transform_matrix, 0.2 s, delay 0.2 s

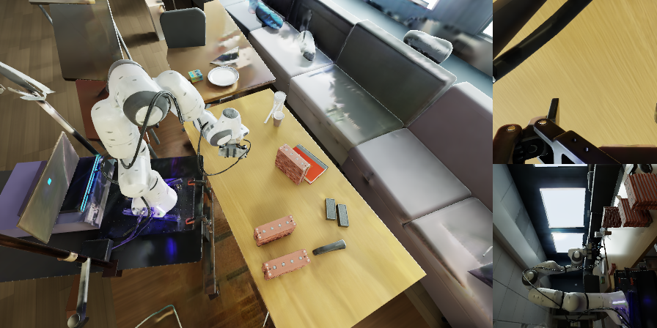R 380 207 164, 0 1 -100, -98 17 0, 89. Camera 379 -481 1173, 6 53 -84, 100 -10 1
matrix: -0.173 -0.985 -0.003 0.380 -0.985 0.173 0.005 0.207 -0.005 0.004 -1.000 0.164; gripper: 0.089

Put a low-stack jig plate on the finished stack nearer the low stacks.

matrix: 0.002 -1.000 -0.005 0.356 -1.000 -0.002 0.004 0.278 -0.004 0.005 -1.000 0.151
